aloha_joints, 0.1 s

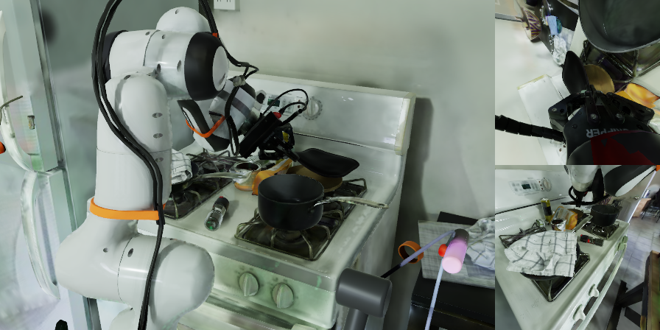R joints 13 11 -4 -114 -64 134 23, 684 -4 141, 48 -58 -66, -29 60 -74, 7. Camera -484 -442 656, 82 41 -40, 44 -90 -1
[0.232, 0.199, -0.065, -1.988, -1.124, 2.339, 0.406, 0.08]

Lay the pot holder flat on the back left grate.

[0.234, 0.088, -0.050, -1.965, -1.023, 2.255, 0.245, 0.00]
